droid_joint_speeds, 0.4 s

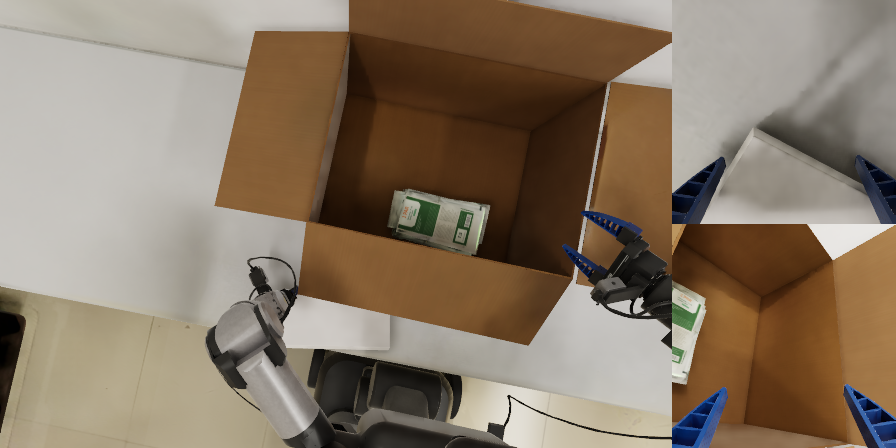R joints 38 -129 -47 -90 6 -41 -37, 515 -195 507, 51 71 -49, 65 6 76, 90. L joints 80 152 12 -107 -3 2 -92, 218 421 22, 2 0 -100, 69 -73 1, 100. Camera 371 249 1450, 8 3 -100, 19 -98 -2

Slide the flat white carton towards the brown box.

[0.00, 0.00, 0.00, 0.00, 0.00, 0.00, 0.00, 0.12, -0.01, 0.09, 0.04, -0.34, 0.19, 0.16, -0.17, 0.02]
